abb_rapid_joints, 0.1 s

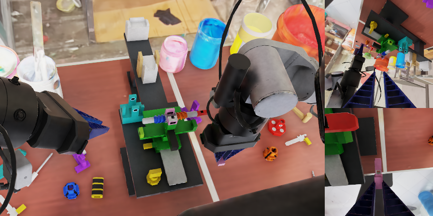R joints -57 -42 51 -119 -68 103 -6, 268 -105 191, 0 0 -100, -8 -100 0, 15. L joints -85 107 -85 -124 -36 -43 137, 310 161 361, 11 -67 -74, 86 43 -26, 18. Camera 38 198 856, 49 -26 -83, -28 -95 14
T_ROB_R: MoveAbsJ [-57.5,-42.0,51.4,-118.8,-67.9,103.3,-5.7], vmax, fine, tool0;
T_ROB_R: g_MoveTo 15.2;
T_ROB_L: MoveAbsJ [-84.8,107.3,-85.2,-123.9,-35.6,-43.3,136.7], vmax, fine, tool0;
T_ROB_L: g_MoveTo 18.5;

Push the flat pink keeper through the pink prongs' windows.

T_ROB_R: MoveAbsJ [-70.0,-35.4,55.1,-112.1,-74.3,103.3,-0.6], vmax, fine, tool0;
T_ROB_R: g_MoveTo 0.0;
T_ROB_L: g_MoveTo 18.4;
